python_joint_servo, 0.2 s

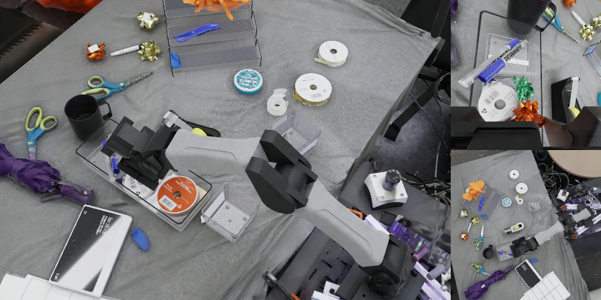R joints 12 147 124 -41 23 1, 553 54 60, 48 -30 -82, 2 -94 35, 62. Camera 55 479 1151, 32 -43 -85, -80 -59 0
arm.servo_j([0.218, 2.558, 2.157, -0.712, 0.406, 0.016])
arm.gripper.move(0.062)

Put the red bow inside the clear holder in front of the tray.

arm.servo_j([0.217, 2.563, 2.177, -0.727, 0.406, 0.015])
arm.gripper.move(0.052)
